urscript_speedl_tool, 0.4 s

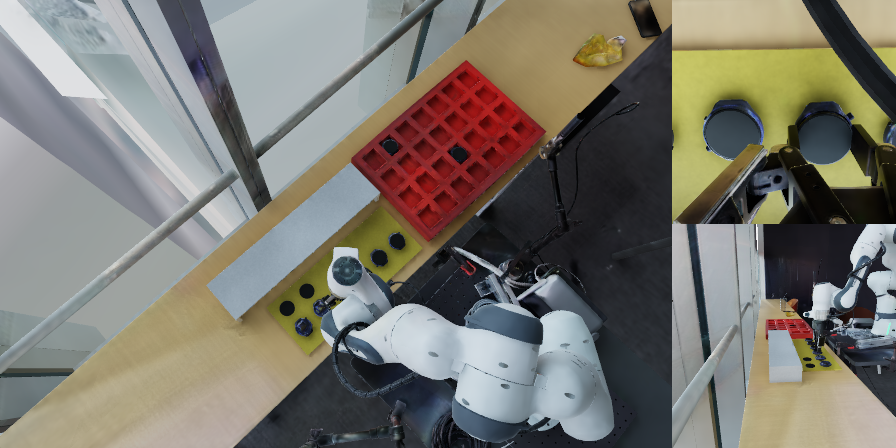R 31 1432 210, 0 100 1, -74 0 -67, 43. Camera 1466, 1 96 28, 100 -1 0

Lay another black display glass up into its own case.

speedl(in_tool([-0.001, 0.000, -0.001, 0.02, 0.01, 0.00]), a=5)
rq_move(86)
